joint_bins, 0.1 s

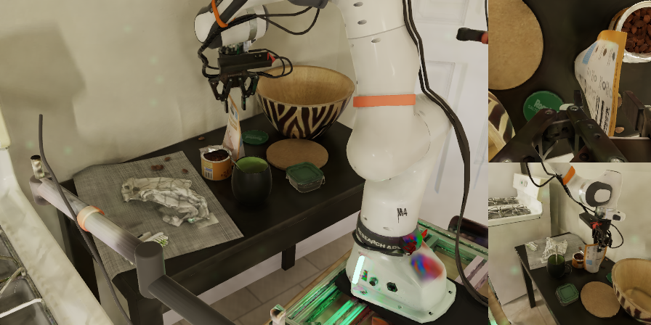R joints 1 22 -17 -110 7 130 10, 594 -161 166, -3 -1 -100, 49 87 -2, 46. Camera -427 846 871, 60 -61 -53, -72 -70 0

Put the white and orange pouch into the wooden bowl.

128 128 128 128 128 127 127 16
